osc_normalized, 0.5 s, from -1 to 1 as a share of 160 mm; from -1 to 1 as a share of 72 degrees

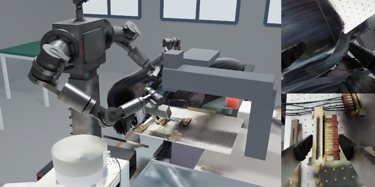R 450 73 53, 13 56 -82, 97 -23 -1, 52. L 419 537 183, 0 0 -100, -69 -72 0, 96. Camera 933 -1679 899, -32 88 -34, 94 34 0

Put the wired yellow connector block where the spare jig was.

[0.588, -0.432, 0.025, -0.005, -0.003, -0.588, 0.15, 0.000, 0.000, 0.000, 0.000, 0.000, 0.000, -1.00]
